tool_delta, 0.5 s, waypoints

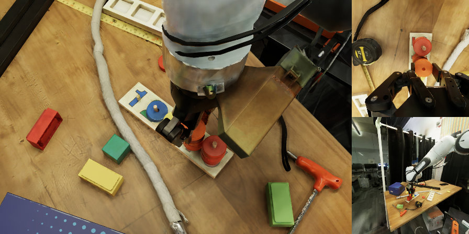R 27 476 225, 0 100 0, -64 0 -77, 35. Camera 546, 0 89 45, 100 0 0

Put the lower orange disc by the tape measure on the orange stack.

R501497498500500501490
